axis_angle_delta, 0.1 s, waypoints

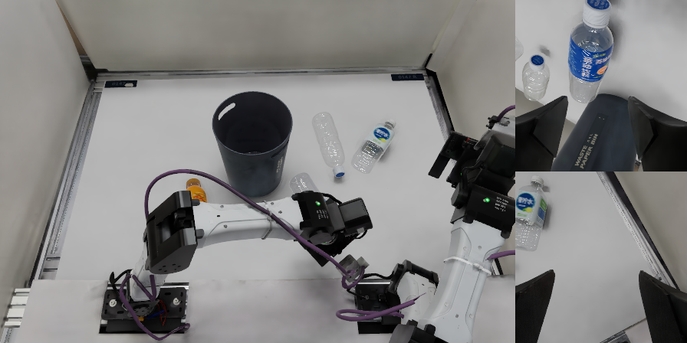R 215 -416 257, 75 -39 -54, -46 -89 0, 86. L 155 -116 124, 29 -26 -92, -55 74 -38, 66. Camera -198 19 960, 51 1 -86, -1 -100 -2

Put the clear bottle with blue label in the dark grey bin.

right position: 0.0 0.1 0.0; rotation: 0.87 0.22 0.45 0.7
left position: -0.8 -3.9 -0.3; rotation: 0.06 -0.22 -0.97 12.1; gripper: 6.5
